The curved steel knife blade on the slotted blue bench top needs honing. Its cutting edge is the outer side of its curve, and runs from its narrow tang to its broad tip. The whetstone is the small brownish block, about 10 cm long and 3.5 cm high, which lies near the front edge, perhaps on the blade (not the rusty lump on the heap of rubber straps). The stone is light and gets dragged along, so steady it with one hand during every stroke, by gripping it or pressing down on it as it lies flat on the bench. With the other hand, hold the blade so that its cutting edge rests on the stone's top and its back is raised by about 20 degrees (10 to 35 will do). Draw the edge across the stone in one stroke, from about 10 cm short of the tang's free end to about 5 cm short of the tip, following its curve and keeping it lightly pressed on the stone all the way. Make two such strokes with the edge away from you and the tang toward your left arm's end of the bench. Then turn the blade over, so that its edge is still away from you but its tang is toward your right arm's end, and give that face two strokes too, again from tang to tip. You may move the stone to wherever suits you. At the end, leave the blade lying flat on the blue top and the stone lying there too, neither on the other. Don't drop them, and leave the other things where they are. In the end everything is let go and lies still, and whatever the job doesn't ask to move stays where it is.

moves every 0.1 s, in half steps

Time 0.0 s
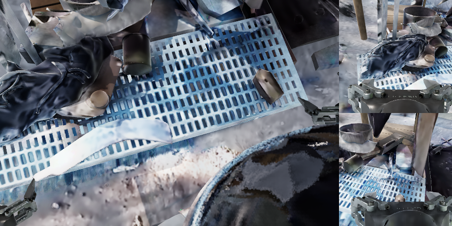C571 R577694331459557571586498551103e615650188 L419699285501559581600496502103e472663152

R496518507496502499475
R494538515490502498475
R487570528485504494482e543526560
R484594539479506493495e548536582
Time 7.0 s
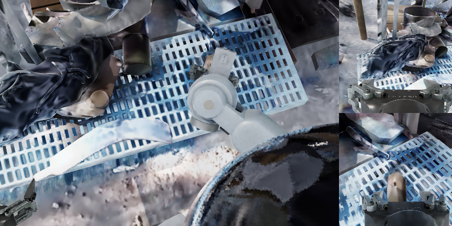C571 R530736358510580559596508473077e593688257 L419699285501559581600496502103e472663152

R546454458529460509500
R561468455529460507489
R552466455529462509489
R556468458529462509477
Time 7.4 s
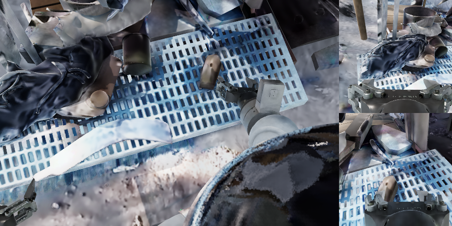C571 R541729350485564575598518504066e627670246 L419699285501559581600496502103e472663152

R556470456529460509482
R565472454529458507473e611340476
R566472450531456508481e586342495
R577476447533452506478
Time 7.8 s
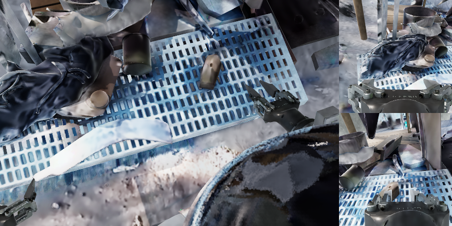C571 R552720342455542579589521540036e648639242 L419699285501559581600496502103e472663152

R583478447536450505487
R575486457530460503492
R564494465522468501500e506474483
R545492476516476502500e499500461
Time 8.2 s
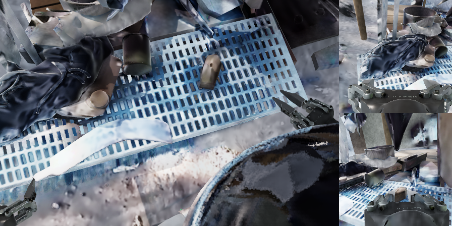C571 R564715333431524569572513568026e653624246 L419699285501559581600496502103e472663152

R543496486512486501500
R522498495508494502500
R510502500e497508487
hold
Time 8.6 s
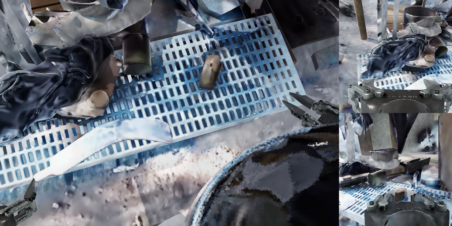C571 R568715332428520566569511572026e653625242 L419699285501559581600496502103e471663152

hold
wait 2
Le496500499
L500500502500502502500e488498497
L497502503498506501500e472494495
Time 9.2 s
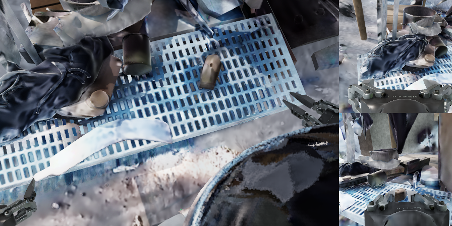C571 R568714332428520567569511572026e653625242 L419699285501559581600497500103e470662151

L497502505497508503500e459492492
L495504505495510505500e447486491
L495504505495512505500e435482490
L492506506492514506500e424476491
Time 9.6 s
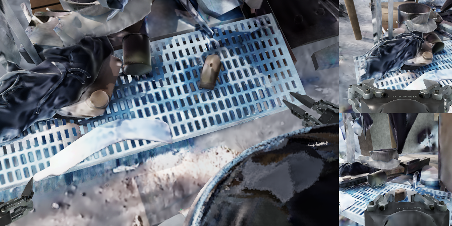C571 R568714332428520567569511572026e653625242 L418699287506562578600500493103e458659150

L492508508492518508500e411472494
L493508513490520508500e403466501
L492510515490520508500e396460505
L494508515490520508500e392452512
